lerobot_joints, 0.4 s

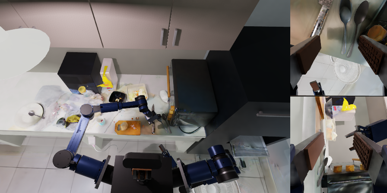R joints -96 73 -90 -117 80 36, 200 -130 57, 81 57 12, -9 -7 99, 44. L joints -9 85 -64 79 -58 77, 393 -90 127, 13 -32 -94, 46 -82 34, 56. Camera -99 -22 1343, 52 3 -86, 4 -100 -1
{"right_j1.pos": -96.2, "right_j2.pos": 73.0, "right_j3.pos": -90.2, "right_j4.pos": -116.9, "right_j5.pos": 80.2, "right_j6.pos": 36.0, "right_grip.pos": 58, "left_j1.pos": -9.3, "left_j2.pos": 85.3, "left_j3.pos": -63.9, "left_j4.pos": 79.3, "left_j5.pos": -58.0, "left_j6.pos": 76.6, "left_grip.pos": 74}

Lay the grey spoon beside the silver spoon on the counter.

{"done": true}
